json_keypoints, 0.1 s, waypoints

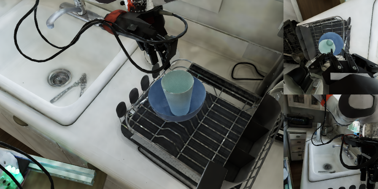R 321 -443 242, -14 -29 -95, 47 82 -32, 40. Camera -128 -498 756, 54 13 -83, 23 -97 0
{"arm": {"points": [337.9, -407.9, 355.4, 306.5, -467.6, 251.6, 335.0, -418.4, 232.1]}}

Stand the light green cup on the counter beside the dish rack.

{"arm": {"points": [338.7, -413.8, 356.6, 307.3, -473.4, 253.0, 335.4, -425.0, 233.6]}}
